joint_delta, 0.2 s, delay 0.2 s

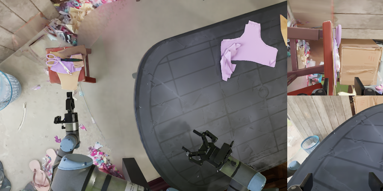R joints -23 -124 -135 45 82 23, 387 169 81, 45 70 -56, 71 -65 -25, 88. L joints -20 -193 -70 -104 -25 91, 549 703 -415, 100 7 -5, 4 9 100, 45. Camera 635 569 956, -7 -22 -97, 2 -97 22

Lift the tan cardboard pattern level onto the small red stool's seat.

L526509466519526508501
